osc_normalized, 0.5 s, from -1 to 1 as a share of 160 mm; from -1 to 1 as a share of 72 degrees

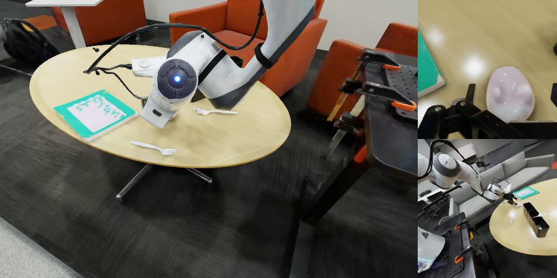R 736 158 55, 55 -53 -65, -70 -71 -1, 88. Camera 359 611 454, 30 -65 -70, -89 -45 3

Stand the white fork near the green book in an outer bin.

[-0.165, 0.163, 0.283, 0.010, 0.037, 0.079, -0.12]
